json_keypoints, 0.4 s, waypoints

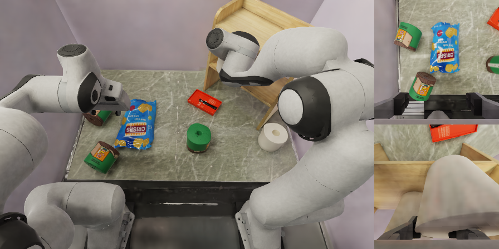R 639 -232 313, 50 -50 -71, 71 70 0, 32. L 326 303 315, -1 2 -100, -2 -100 -2, 78. Camera -102 18 952, 51 -3 -86, -1 -100 3
{"right": {"points": [579.4, -171.3, 398.0, 620.8, -249.8, 313.2, 657.7, -213.4, 313.3]}, "left": {"points": [326.9, 301.1, 435.2, 325.0, 254.1, 314.4, 327.2, 352.0, 316.0]}}

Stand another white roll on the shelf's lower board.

{"right": {"points": [579.7, -171.2, 398.1, 610.8, -259.6, 313.2, 667.7, -203.6, 313.3]}}
